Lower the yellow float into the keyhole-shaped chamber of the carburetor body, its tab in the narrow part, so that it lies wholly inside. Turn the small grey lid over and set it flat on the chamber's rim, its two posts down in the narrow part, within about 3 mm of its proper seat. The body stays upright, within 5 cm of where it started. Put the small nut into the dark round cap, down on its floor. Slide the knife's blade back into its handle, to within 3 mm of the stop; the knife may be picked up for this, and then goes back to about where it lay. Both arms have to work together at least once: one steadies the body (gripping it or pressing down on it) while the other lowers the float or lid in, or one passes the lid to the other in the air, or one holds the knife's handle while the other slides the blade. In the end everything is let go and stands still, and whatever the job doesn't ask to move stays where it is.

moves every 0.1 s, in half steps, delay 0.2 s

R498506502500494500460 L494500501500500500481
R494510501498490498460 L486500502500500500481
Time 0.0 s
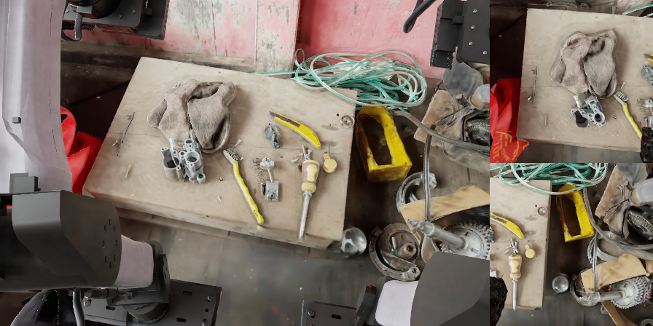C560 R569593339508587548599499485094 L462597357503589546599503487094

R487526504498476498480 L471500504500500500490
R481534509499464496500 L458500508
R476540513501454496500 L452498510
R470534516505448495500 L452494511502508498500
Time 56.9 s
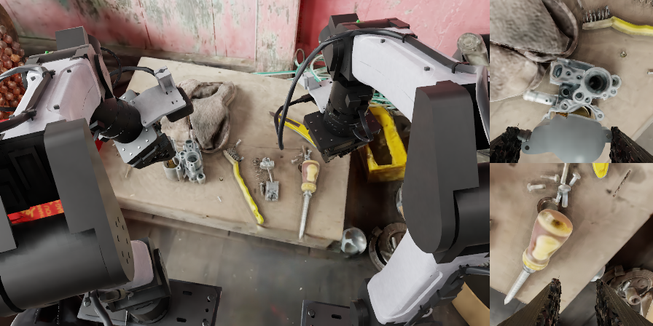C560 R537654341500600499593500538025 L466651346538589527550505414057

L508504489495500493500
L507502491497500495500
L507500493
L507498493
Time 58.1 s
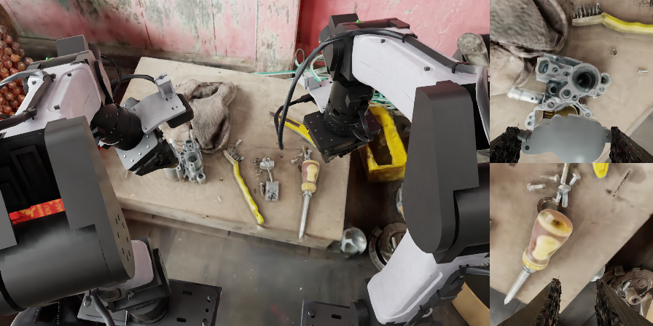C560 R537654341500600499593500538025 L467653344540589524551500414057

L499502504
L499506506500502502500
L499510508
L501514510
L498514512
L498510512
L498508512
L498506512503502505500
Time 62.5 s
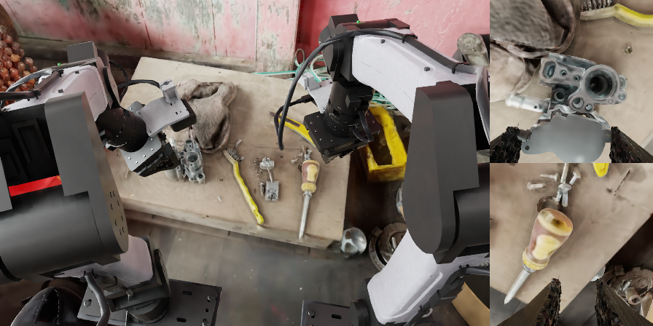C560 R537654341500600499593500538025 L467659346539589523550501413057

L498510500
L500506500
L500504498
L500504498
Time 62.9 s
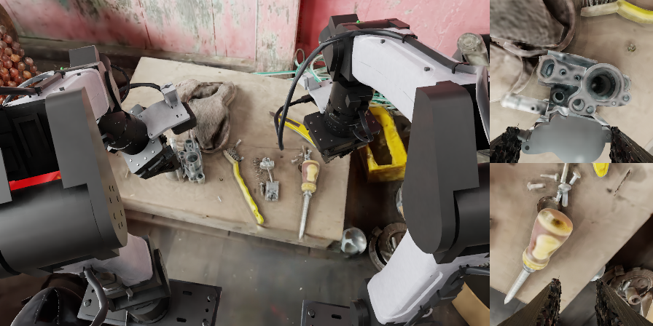C560 R537654341500600499593500538025 L467661346539589523550501413057

L499504496
hold
hold
hold
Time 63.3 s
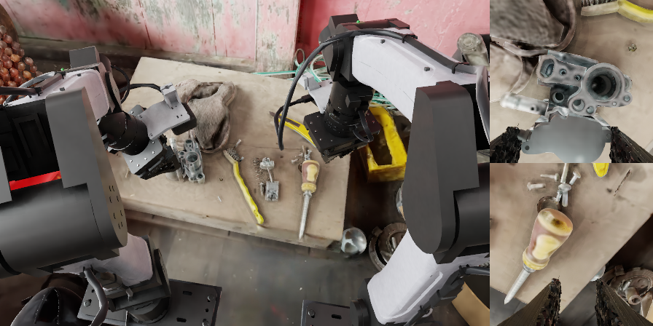C560 R537654341500600499593500538025 L467661347539589523550501413057

L500502498500502502514
L500502498500502502513
L500500498500502502508
hold
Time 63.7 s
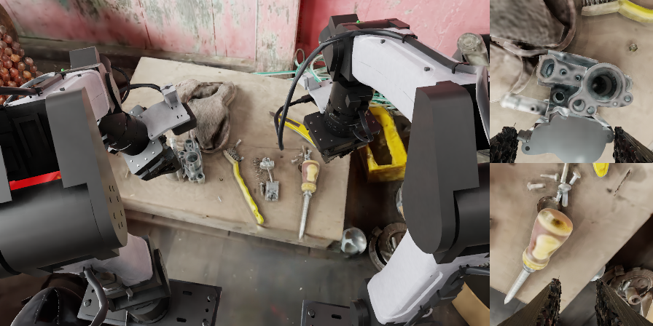C560 R537654341500600499593500538025 L467662346539589523550501413066

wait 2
L500482500
L500466500
L500458500
L499450504
L495446505
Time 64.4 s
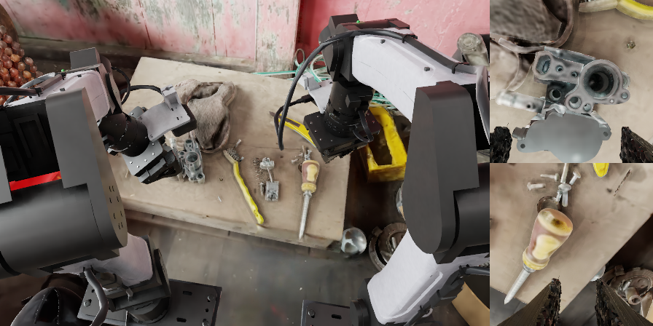C560 R537654341500600499593500538025 L467661346538590523550500413070

L490444503
R486500500 L475436509498498500500
R470500500 L462430513
R441502500 L459436519494494501495
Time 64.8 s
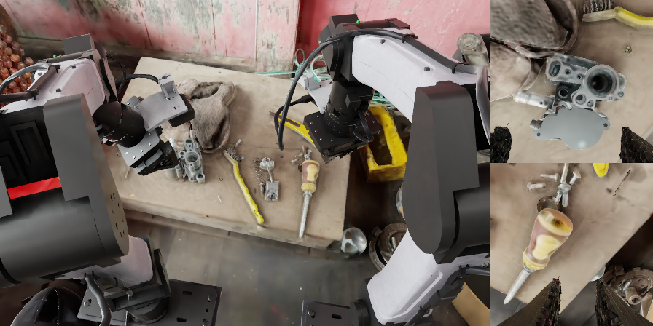C560 R537654341500600499593500538025 L466655347538590523550501414070

R421504499 L465452517486492500495
R425504504 L477470509482492498492
R422504509500508500500 L484478512480486499492
R419506515500512500500 L492480515478480501492
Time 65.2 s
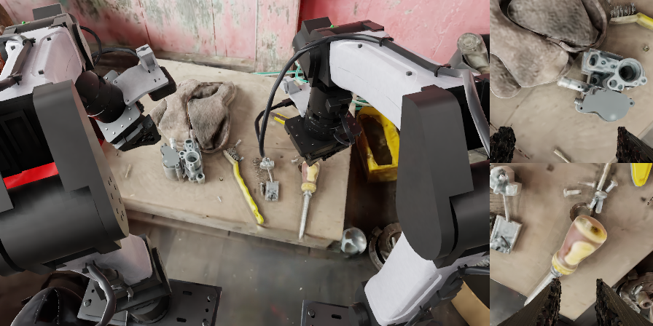C560 R528654339500600499591500541025 L459646353535590525554503416064

R411510514498510500500 L495480522475474503492
R408514507498510498500 L498482526473470502492
R408514507498510498500 L502484527471468502492
R410512508496510497500 L504486527471468502492
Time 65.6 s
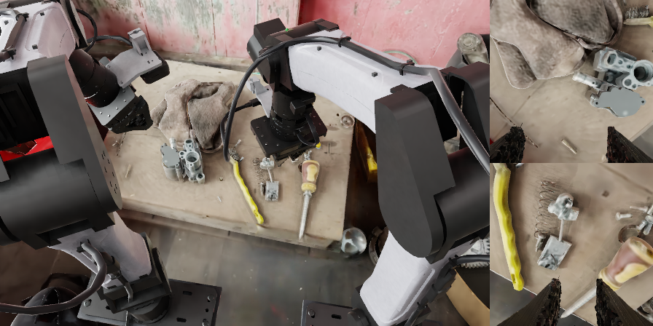C560 R515654340500600501591500542025 L456644356532592521560497420052

R414516508496510497500 L504486527471466504492
R426518506496512497500 L505486523473468504492
R439520500494510497500 L503486519475470505492
R452520499495510495500 L502488512477474503492
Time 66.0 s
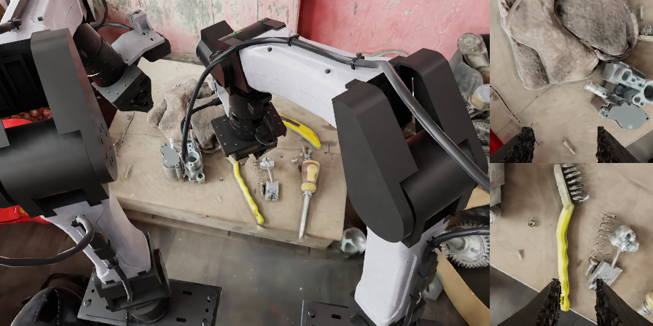C560 R500654340499600502591500541025 L456643362528595515571491430040

R463526503495508495500 L503490510477476503492
R471530502495506495500 L503492508480480501492
R480534501495506495500 L505492509482482501492
R481532505496506497500 L505492505484484502492
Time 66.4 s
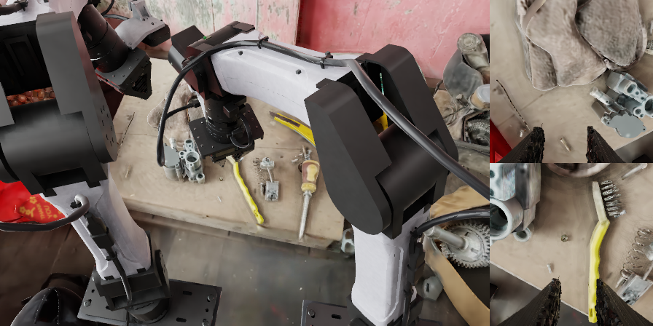C560 R493656340499600502592500539025 L456642366525596511578487439028

R479528507 L505492505484486502492
R481532509 L505492505486488502492
R485534508 L505492505486488502492
R487536508 L506492503488490502494
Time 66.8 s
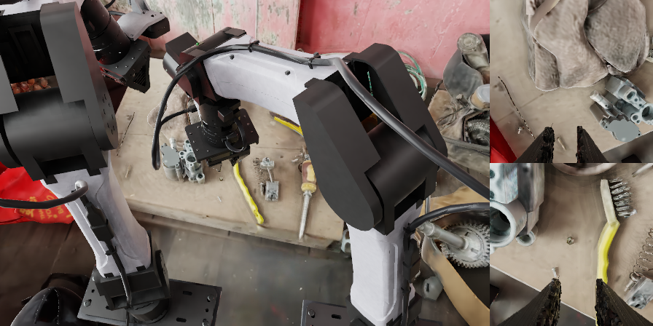C560 R491658339500600501593500538025 L456641368523597507583484446014

R491532505 L504492501490492501495
R494530503495502495500 L505494497490496501495
R496530499495502495500 L505496495492498501495
R496528499495502495500 L505496497492498501500
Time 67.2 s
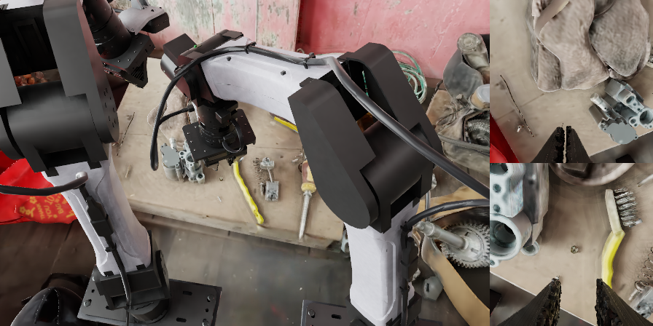C560 R490659340499600502593501538025 L456640369522597506585484449002

R496526499495502495500 L505496497494498501500
R496524499495500495500 L505498497
R496520501 L503500496496500499506
R495508503
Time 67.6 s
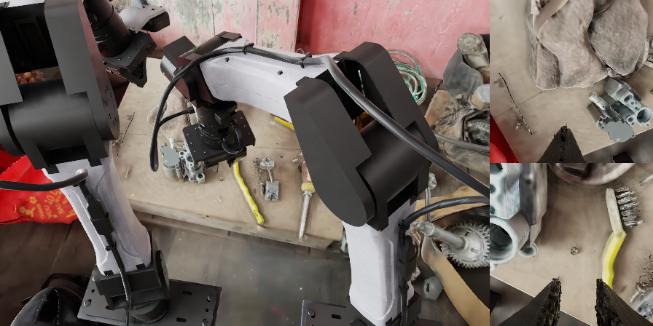C560 R490661340500600500593500537025 L456640369522597504585483450000

R493498507
R493494507
R495496503
hold
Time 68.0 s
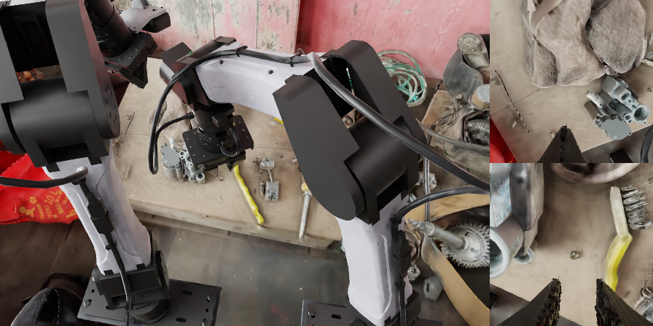C560 R490663340501600499593499537025 L457640369522597502585482451000

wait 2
R500508498
R498516498
R499528496
R501536494
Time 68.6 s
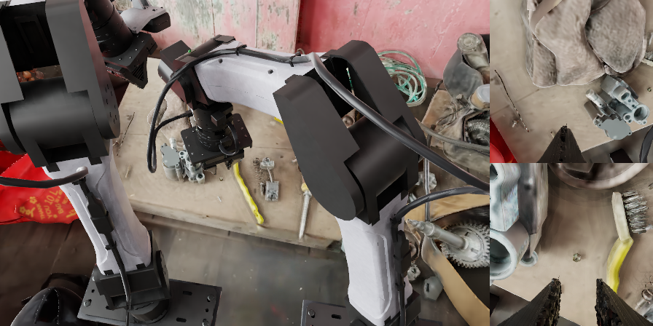C560 R489663340501600499593500538025 L457640369522597502585482451000

R503538490
R508538489
R508536489
R509534491
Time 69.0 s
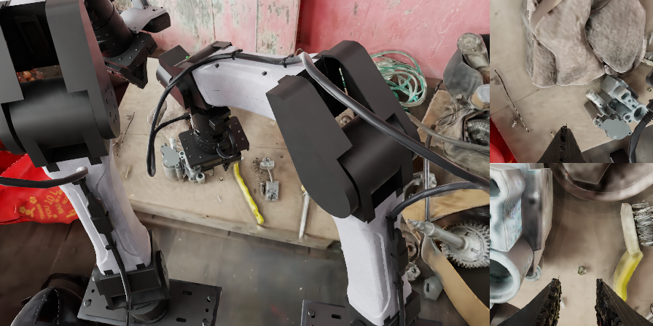C560 R488666341500600500593500538025 L457640369522597502585482451000

R510532489
R510532489
R509528491
R507526491
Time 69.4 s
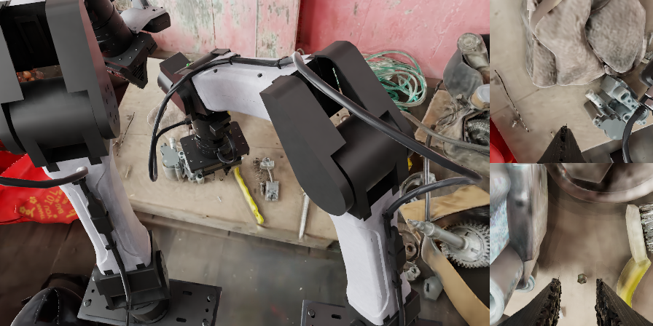C560 R488669340501600500593500538025 L457640369522597502585482451000

R507522491
R507520491
R508520489
R510518489
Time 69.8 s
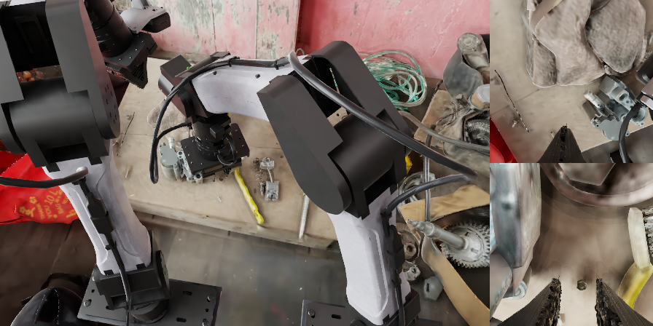C560 R488670340501600500593499538025 L457640369522597502585482451000

R508516489496500499495
R505508493498500500495
R503502496500500500492
R505502497500500500492
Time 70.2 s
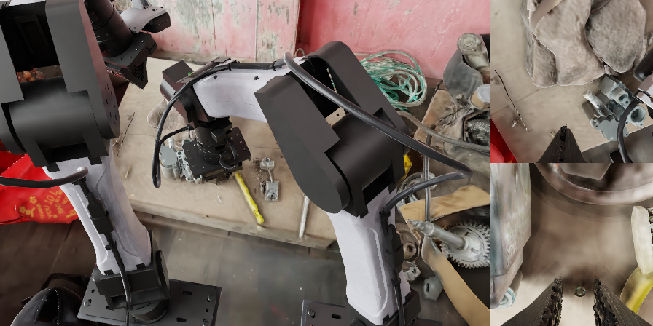C560 R488672340501600499593500538020 L457640369522597502585482451000

R506500497498502498492
R507500495498502498494
R507500495498500498495
R506500497498500498495
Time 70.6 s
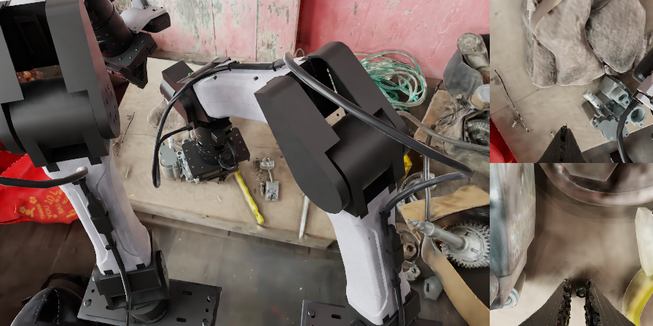C560 R488672340500600500593500538010 L457640369522597502585482451000

R506500497498500498495
R506500497498500498495
R506500497
R506500497
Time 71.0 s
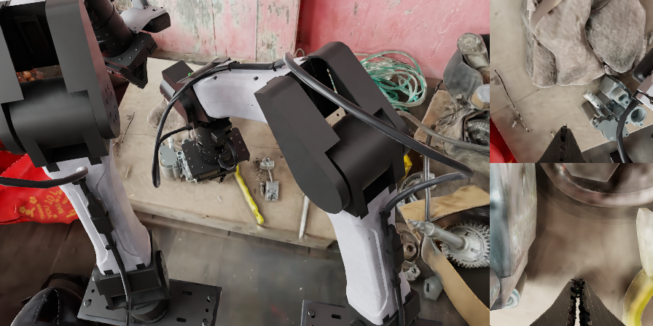C560 R488672340500600500593500537005 L457640369522597502585482451000

R506500497498500498506
R506500497
R506500497
R506500497
R506500497
R506500497
R505500497
R505502497
R505500497
R505500497
R505500497
R505500497
R505502497
R505500497
R505500497
R503500496
R503500496
R505500497
R505484497
R505468497
R503460496
R495454507
R487440522511500508500
R481428534514498512500
R495414548516494514500
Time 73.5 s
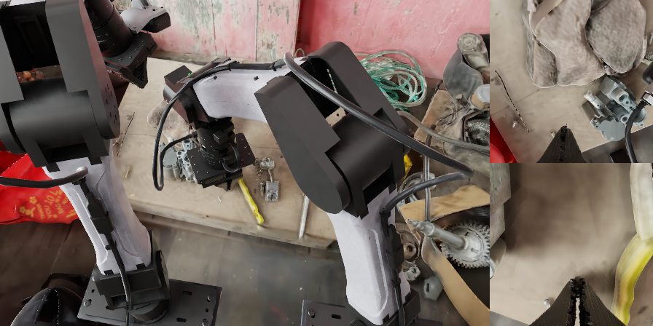C560 R492672335506600492593497537005 L457640369522597502585482451000

R512404560518490517500
R534410571518484517500
R548422575516480514500
R547436571516476512500
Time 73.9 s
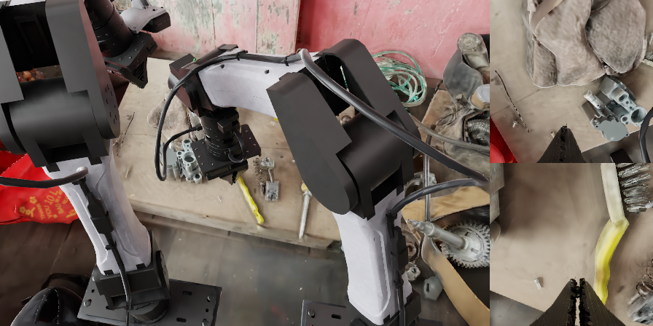C560 R495666337506599492592497539005 L457640369522597502585482451000

R549446571516474512500
R550450574518472513500
R553450580518470513500
R531450569520476513500
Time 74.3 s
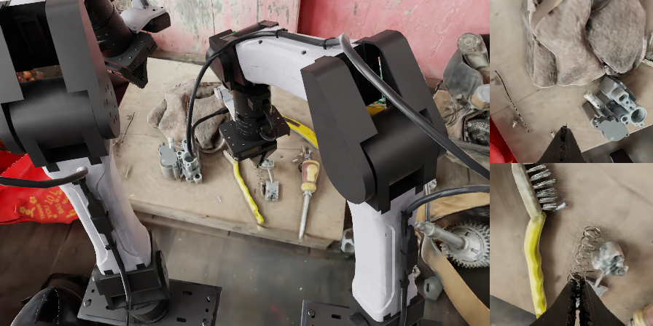C560 R507663344506599490589499546005 L457640369522597502585482451000

R531452571520474513500
R538460572521472511500
R552464580521472511500
R538466572519478511500
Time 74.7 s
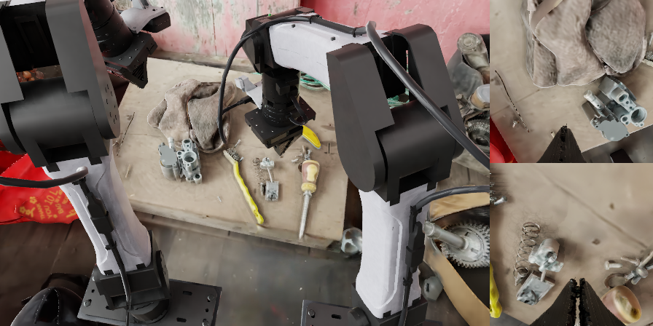C560 R517662349504599491584501554005 L457640369522597502585482451000

R540470572519478509500
R542478573517474506500
R556484576515472506500
R545488567513478506500
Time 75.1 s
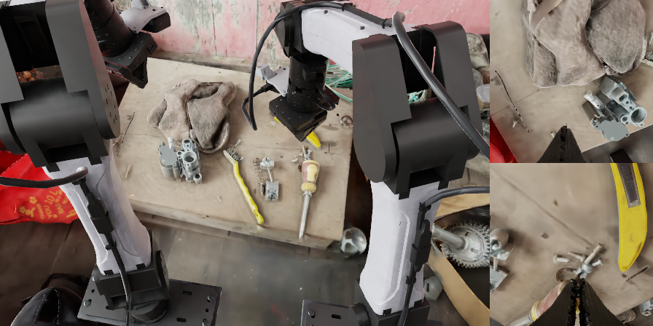C560 R526660355502600493579502561005 L457640369522597502585482451000

R549490567513478506500
R549490569514476504500
R554490576514474504500
R545490567514480504500
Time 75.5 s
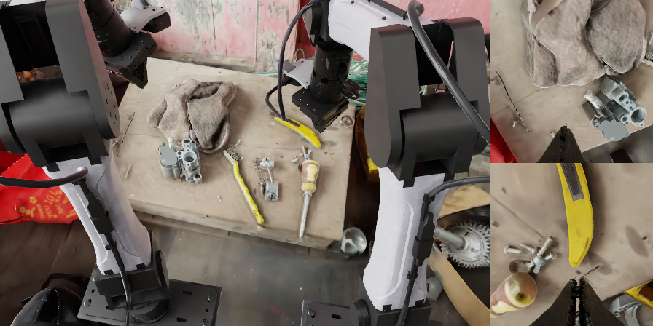C560 R535661361502600494574503567005 L457640369522597502585482451000

R542490560514482504500
R533490555512482504500
R529490556514484504500
R527490554514488504500
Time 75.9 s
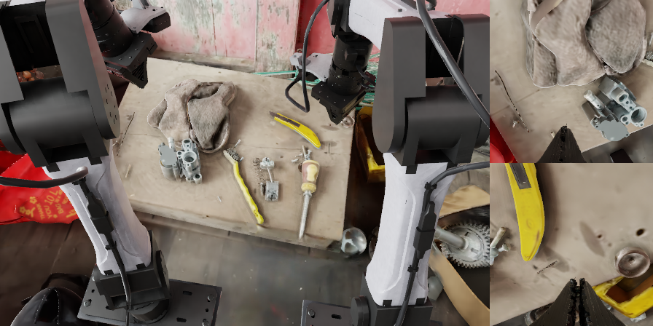C560 R544662367501600494567504574005 L457640369522597502585482451000

R524488548514490504500
R518486547514492502500
R514488544514492502500
R514490544514494502500
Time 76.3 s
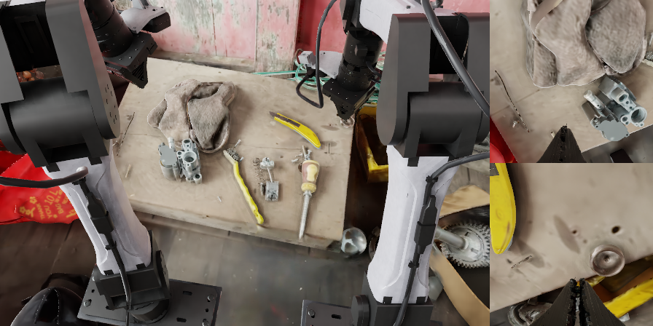C560 R548663369501600494565504576005 L457640369522597502585482451000

R516490545514494502500
R518490547514496502500
R514488544514496502500
R508486542514496502500
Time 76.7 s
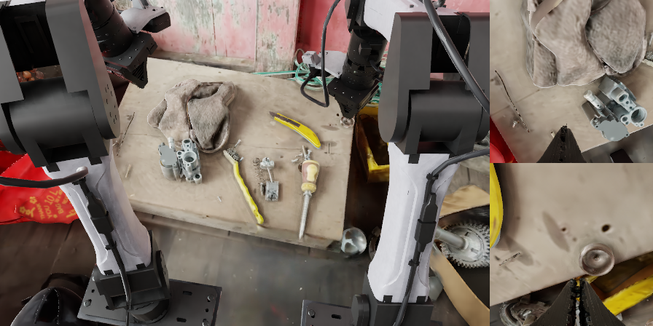C560 R550664370501600494563505578005 L457640369522597502585482451000

R503486537514498502500
R503484537514498502500
R503484537514498502500
R503486537514498502500
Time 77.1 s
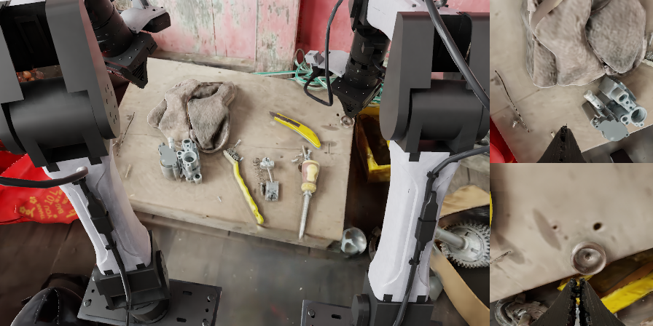C560 R551664371501600494562505578005 L457640369522597502585482451000

R502488533512500502500
R501494524510500501500
R500498516506500501500
R500500512
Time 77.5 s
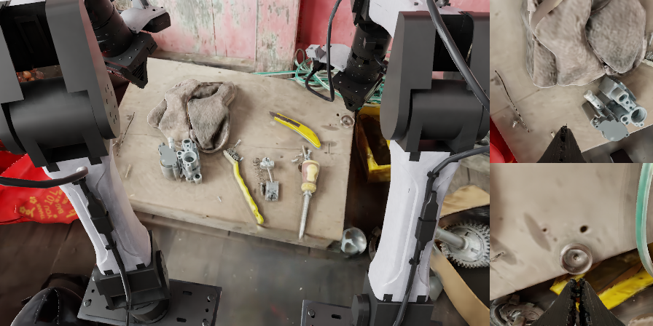C560 R552662374501600497561502579005 L457640369522597502585482451000

R500500512
R501500510
R499500508
R499500506
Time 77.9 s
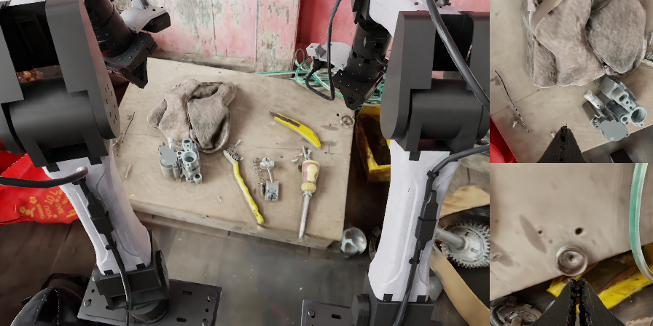C560 R552662375501600498561501579005 L457640369522597502585482451000

hold
hold
hold
hold
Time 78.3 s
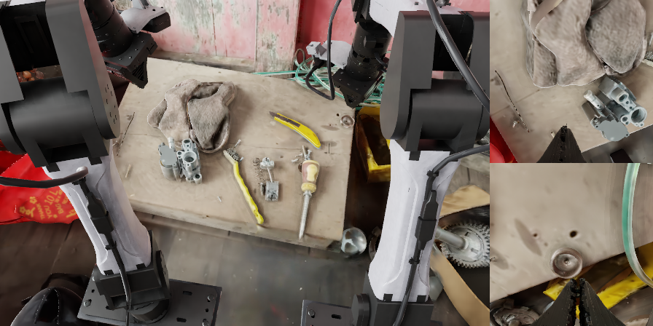C560 R552662375501600499561500579005 L457640369522597502585482451000

hold
R497504494
R493508489
R492516485
R493524481
R491520481
R492514487
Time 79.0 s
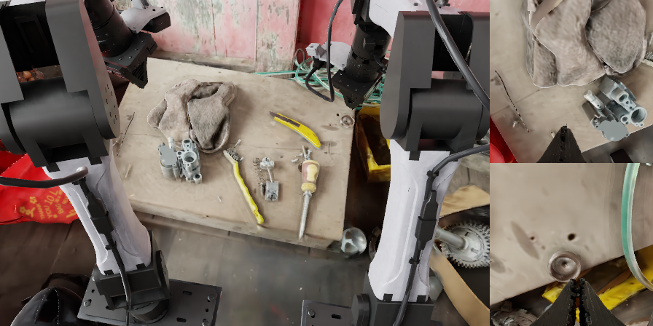C560 R552664375501600500561500579005 L457640369522597502585482451000

R493514489
R493516489
R493514489
R493514489
